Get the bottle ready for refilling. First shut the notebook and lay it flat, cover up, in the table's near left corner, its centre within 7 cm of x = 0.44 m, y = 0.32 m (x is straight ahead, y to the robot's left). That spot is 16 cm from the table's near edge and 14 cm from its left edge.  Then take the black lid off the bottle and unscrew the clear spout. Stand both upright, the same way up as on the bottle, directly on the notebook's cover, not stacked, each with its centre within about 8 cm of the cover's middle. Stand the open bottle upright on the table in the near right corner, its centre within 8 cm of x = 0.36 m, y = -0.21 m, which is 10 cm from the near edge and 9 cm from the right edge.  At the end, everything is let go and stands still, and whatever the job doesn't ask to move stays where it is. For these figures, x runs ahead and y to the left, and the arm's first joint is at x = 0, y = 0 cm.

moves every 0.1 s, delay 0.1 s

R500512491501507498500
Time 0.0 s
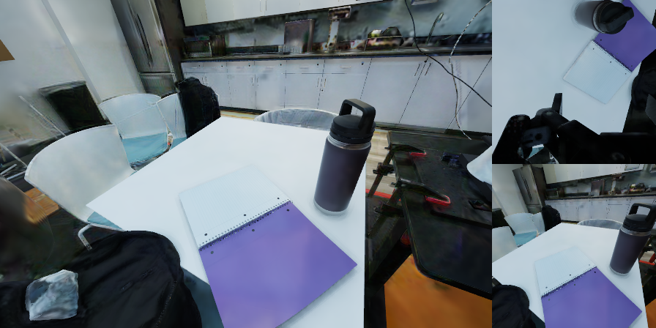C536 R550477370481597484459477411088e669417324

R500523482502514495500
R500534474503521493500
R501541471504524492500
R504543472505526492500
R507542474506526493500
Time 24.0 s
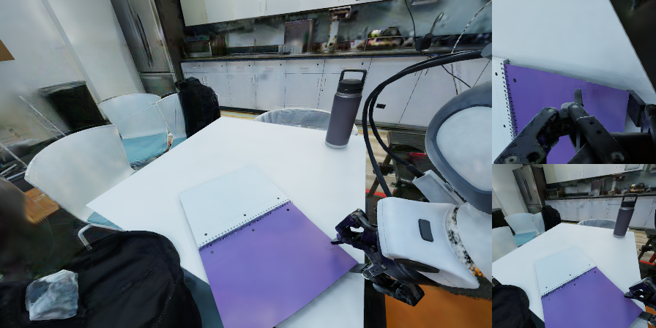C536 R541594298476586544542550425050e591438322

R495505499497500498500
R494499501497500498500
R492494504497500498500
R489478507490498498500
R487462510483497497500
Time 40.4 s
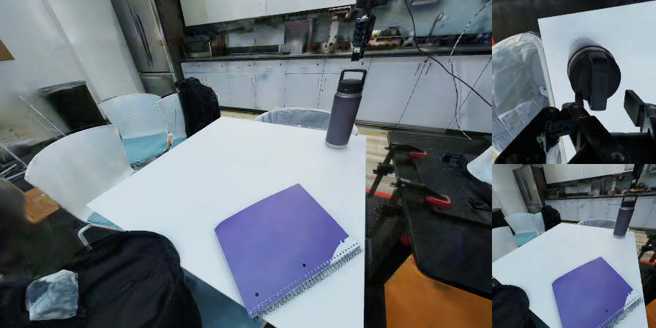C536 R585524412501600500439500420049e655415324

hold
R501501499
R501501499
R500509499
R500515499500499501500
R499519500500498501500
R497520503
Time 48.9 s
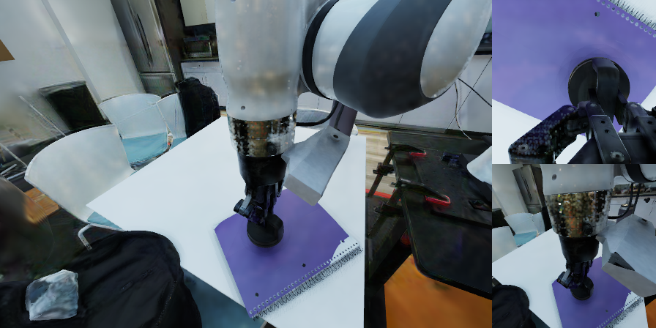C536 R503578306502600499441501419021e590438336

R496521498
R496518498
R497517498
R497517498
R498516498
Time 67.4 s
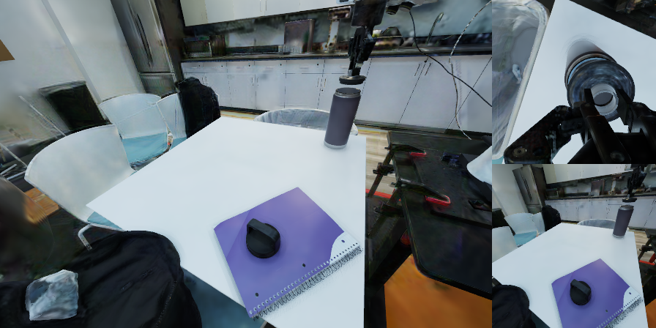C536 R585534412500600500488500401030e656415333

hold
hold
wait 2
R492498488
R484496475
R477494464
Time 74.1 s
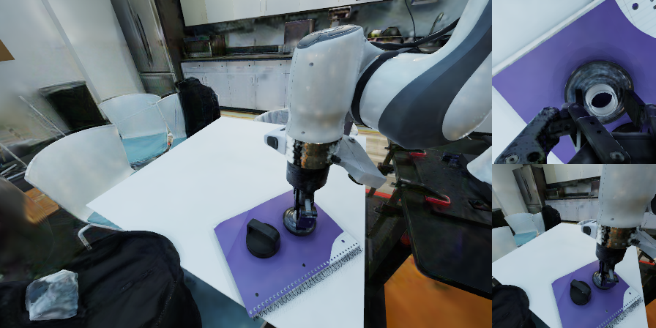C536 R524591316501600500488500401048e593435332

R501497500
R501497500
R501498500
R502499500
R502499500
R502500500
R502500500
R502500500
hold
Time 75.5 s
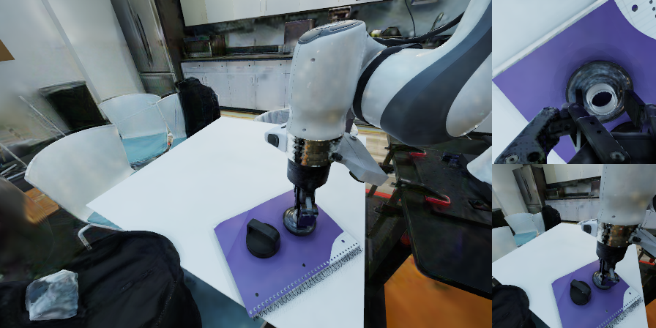C536 R524588317501600500488500401048e596433332

R492438504
R484437510
R477441514
R469443517
R461444517
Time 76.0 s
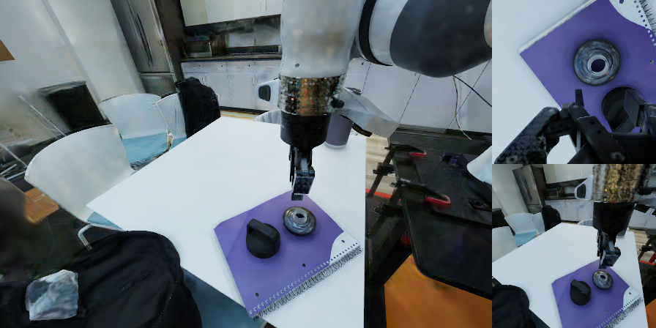C536 R519565320500600502487502401048e607425332

R469462511
R478479504497499500500
R488495498497499499500
R494504496497499499500
R495505495497499499500
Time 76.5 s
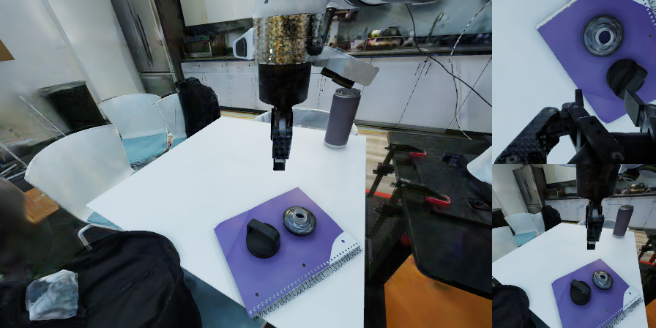C536 R512554324500600502486502401048e611423333

R494505496497499499500
R494505497
R494504499
R495503500
R496501500
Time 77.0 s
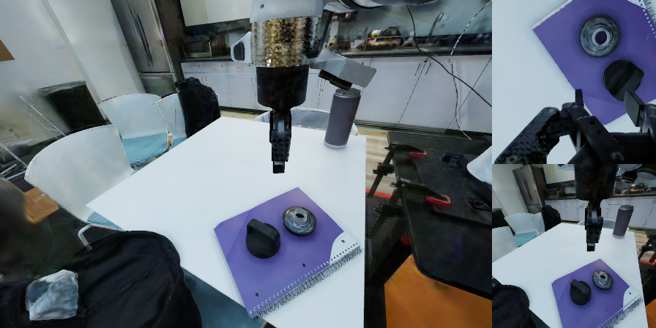C536 R512555323500600500487500401048e610423333

hold
hold
hold
hold
R502499500
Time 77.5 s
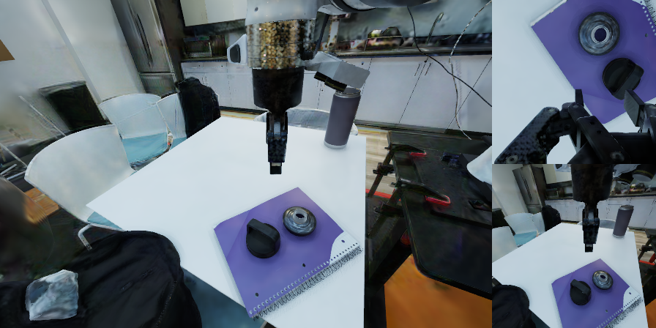C536 R510555323501600500488500401048e609424333

R502499500
hold
hold
hold
hold
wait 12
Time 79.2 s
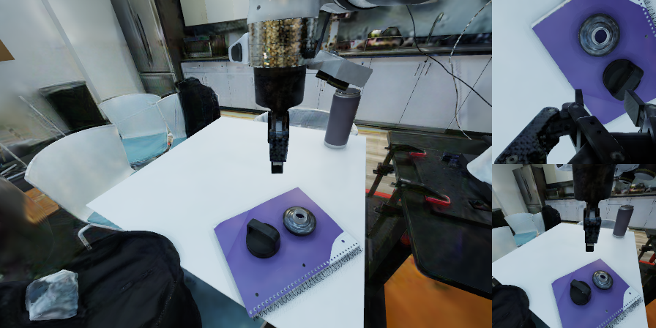C536 R511555323501600500488500401048e609424333

hold
hold
hold
hold
hold
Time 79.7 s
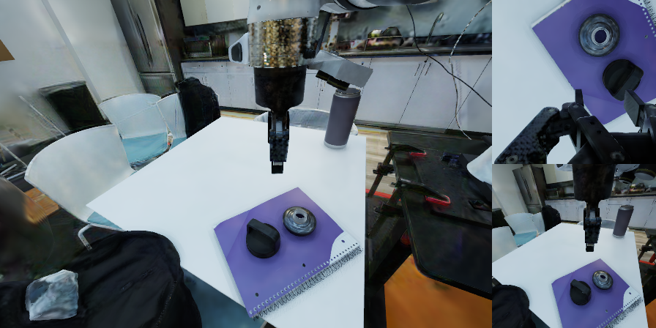C536 R511555323501600500488500401048e609424333

done
